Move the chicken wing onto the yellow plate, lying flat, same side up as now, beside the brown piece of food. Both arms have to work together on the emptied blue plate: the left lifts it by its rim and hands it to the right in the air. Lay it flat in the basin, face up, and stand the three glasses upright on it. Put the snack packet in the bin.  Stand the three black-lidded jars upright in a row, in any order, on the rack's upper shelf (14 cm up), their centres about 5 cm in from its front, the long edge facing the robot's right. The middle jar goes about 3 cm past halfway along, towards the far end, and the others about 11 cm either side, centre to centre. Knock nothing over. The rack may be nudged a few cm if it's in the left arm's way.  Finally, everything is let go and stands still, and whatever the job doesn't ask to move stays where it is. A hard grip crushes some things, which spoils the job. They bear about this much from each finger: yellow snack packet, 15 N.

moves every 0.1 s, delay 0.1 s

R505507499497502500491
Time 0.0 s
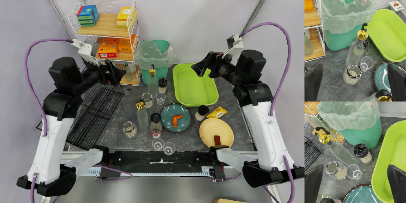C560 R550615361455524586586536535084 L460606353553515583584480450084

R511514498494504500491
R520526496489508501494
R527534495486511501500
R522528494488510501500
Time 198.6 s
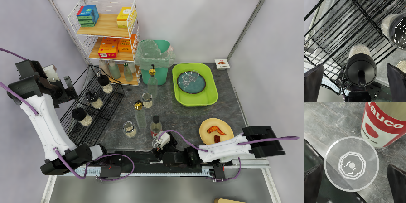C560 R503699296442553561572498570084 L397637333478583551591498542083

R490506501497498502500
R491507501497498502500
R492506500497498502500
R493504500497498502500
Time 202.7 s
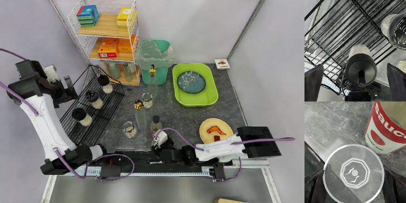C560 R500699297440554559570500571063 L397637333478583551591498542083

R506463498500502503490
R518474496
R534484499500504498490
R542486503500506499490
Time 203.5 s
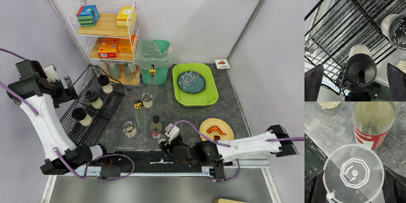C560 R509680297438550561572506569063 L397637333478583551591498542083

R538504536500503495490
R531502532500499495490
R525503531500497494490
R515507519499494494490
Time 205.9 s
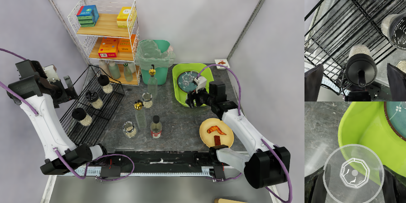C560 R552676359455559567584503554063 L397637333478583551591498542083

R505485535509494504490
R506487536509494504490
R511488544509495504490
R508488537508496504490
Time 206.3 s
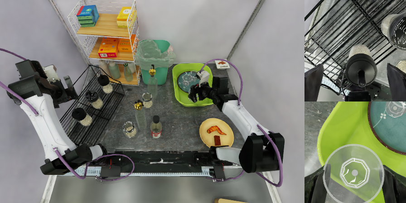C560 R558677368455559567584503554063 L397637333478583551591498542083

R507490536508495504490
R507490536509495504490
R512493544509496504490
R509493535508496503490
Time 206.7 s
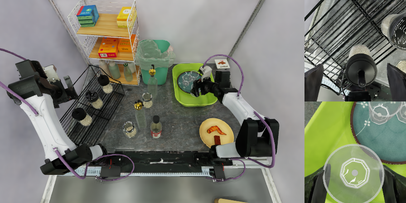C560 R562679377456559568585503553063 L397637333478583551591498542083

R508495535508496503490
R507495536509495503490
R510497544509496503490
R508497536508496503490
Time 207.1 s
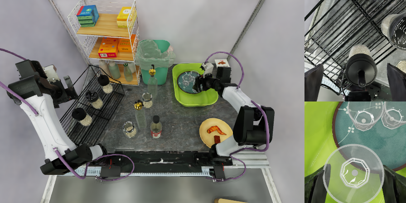C560 R568683388457558569586503551063 L397637333478583551591498542083

R507500534508496503490
R506502534508496503490
R505501535509496504490
R503507533509497503490
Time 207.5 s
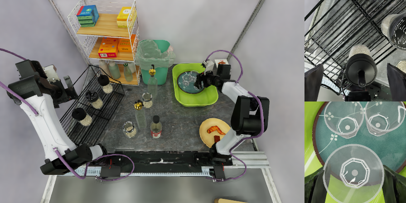C560 R572687395458559569586503550063 L397637333478583551591498542083

R499510527508497503490
R496503521508496503490
R493502519508496503490
R491500516509496503490
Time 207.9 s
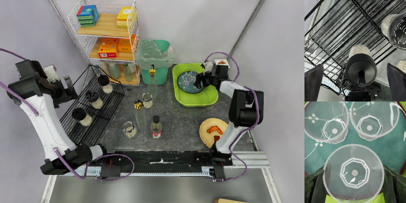C560 R573695400458559569587503549063 L397637333478583551591498542083

R490499515509496503490
R490501512508496503490
R489503508506496503490
R488505505505496503490
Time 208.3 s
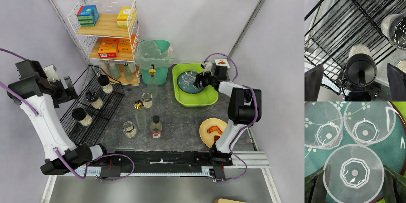C560 R574697403459556572587501549063 L397637333478583551591498542083

R488504503504496504490
R489506500502497504490
R490508497500497504490
R490510495499497504490
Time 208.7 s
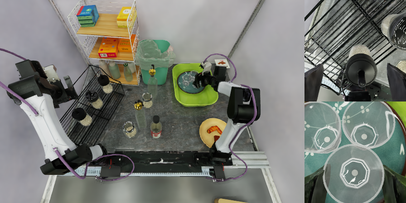C560 R573698404459555572587500550063 L397637333478583551591498542083

R490510494499497504490
R490509495499497504490
R490507495500497504490
R490506496500497504490
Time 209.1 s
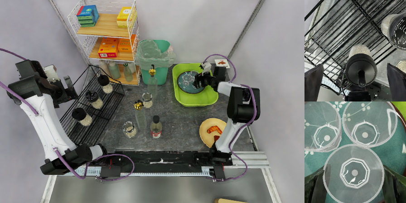C560 R573699404459556572587501550063 L397637333478583551591498542083

R490505496500497503490
R490505496500497504490
R491504496500497503490
R492503497500498503490
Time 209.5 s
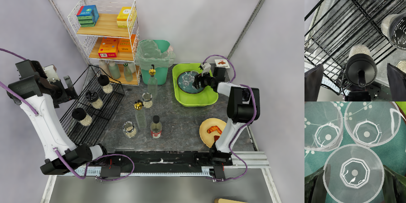C560 R572700404457555572586501551063 L397637333478583551591498542083

R495502498500498503490
R497502498
R498502498
hold
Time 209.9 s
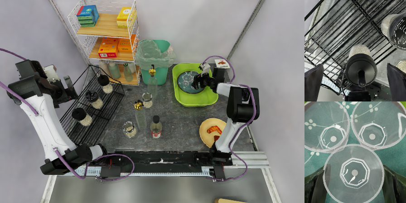C560 R571700403455554571585503552063 L397637333478583551591498542083

hold
hold
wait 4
R501501499499501500521
R501501499499501500521
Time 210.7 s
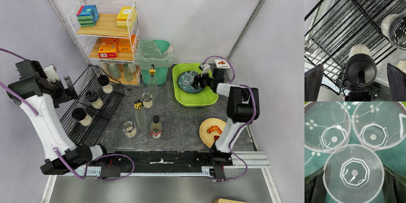C560 R571700403455554571585503552063 L397637333478583551591498542083

R501501499499501500520
hold
hold
hold
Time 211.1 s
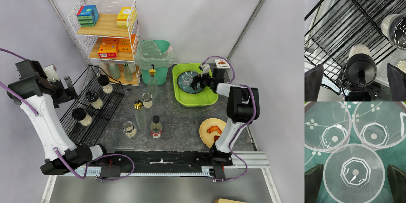C560 R571700403454554571585504552083 L397637333478583551591498542083

hold
R502491498
R503483496
R505479494
R505473494501500498500
R510472491501500496500
R515477486501499495500
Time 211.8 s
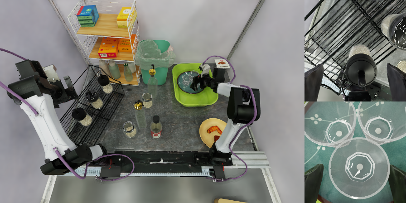C560 R570699400454557568585506552083 L397637333478583551591498542083

R522483476499499492500
R526489467497498489500
R520493471497498491500
R515491474498497492500
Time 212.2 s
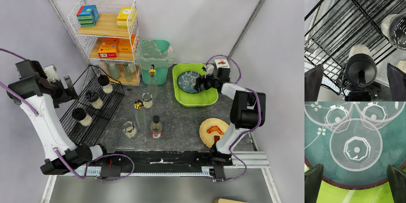C560 R575696394457560567586504551083 L397637333478583551591498542083

R513489477499497492500
R507479484502498496500
R501467494505500499500
R498458507508500503500
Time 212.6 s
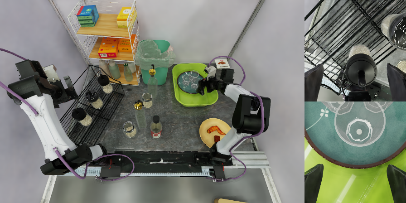C560 R578693388458563566585502552083 L397637333478583551591498542083

R497455514508500506500
R497458517507500507500
R497458518507500506500
R498469513505500504500
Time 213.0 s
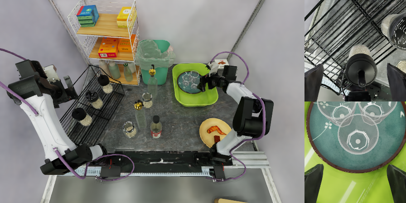C560 R577684391456557569585502552083 L397637333478583551591498542083

R499479507503500503500
R500485504502500502500
R500487504
R501486504503500501500
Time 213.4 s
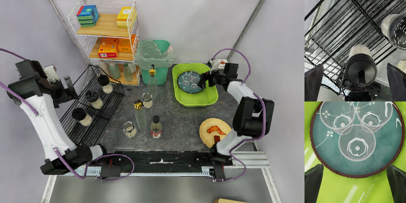C560 R577682392455556569585504552083 L397637333478583551591498542083

R501486505503500501500
R501487504503500500500
R501489504
R501493502
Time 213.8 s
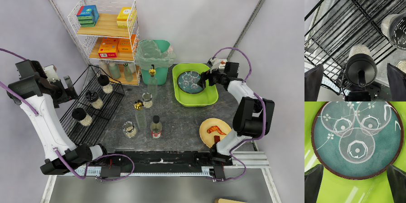C560 R576680393455555570585504552083 L397637333478583551591498542083

R501496500
R501497500
R501497500
R500497500
R500497500
R500497500
hold
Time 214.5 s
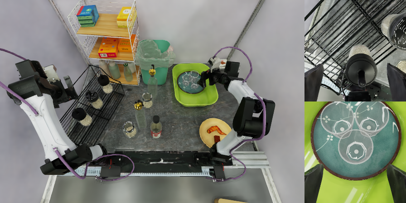C560 R577679393455555571585503552083 L397637333478583551591498542083

hold
hold
hold
hold
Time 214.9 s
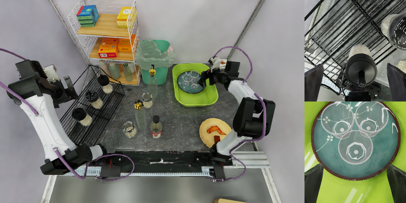C560 R577679393455554571585503552083 L397637333478583551591498542083

hold
hold
hold
hold
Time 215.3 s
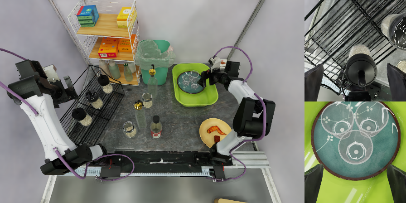C560 R577679393455554571585503552083 L397637333478583551591498542083

hold
hold
hold
hold
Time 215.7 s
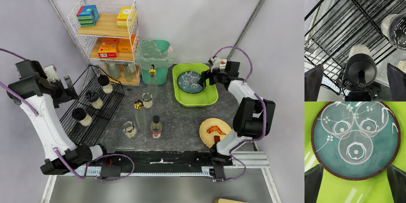C560 R577679393455554571585503552083 L397637333478583551591498542083

hold
hold
hold
hold
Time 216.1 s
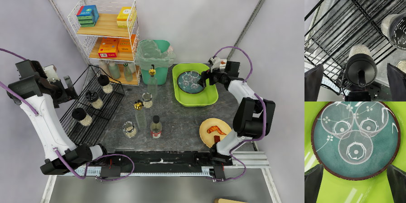C560 R577679393455554571585503552083 L397637333478583551591498542083

done
